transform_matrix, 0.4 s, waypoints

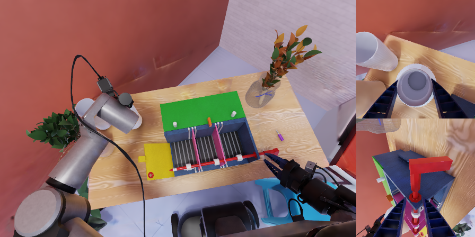R 238 -205 163, 76 30 -58, -61 1 -79, 31. L 580 366 242, 57 22 -79, 37 -93 0, 57. Camera 199 138 895, 37 -2 -93, -19 -98 -5
right matrix: 0.229 -0.612 0.757 0.238 -0.954 0.013 0.300 -0.205 -0.194 -0.791 -0.581 0.163; gripper: 0.031
left matrix: 0.736 0.366 0.570 0.580 0.289 -0.931 0.225 0.366 0.612 -0.001 -0.791 0.242; gripper: 0.057

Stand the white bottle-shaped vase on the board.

right matrix: 0.229 -0.613 0.756 0.238 -0.954 0.013 0.299 -0.205 -0.194 -0.790 -0.582 0.163; gripper: 0.032
left matrix: 0.770 0.071 0.634 0.569 0.085 -0.996 0.009 0.288 0.632 0.047 -0.773 0.363; gripper: 0.017
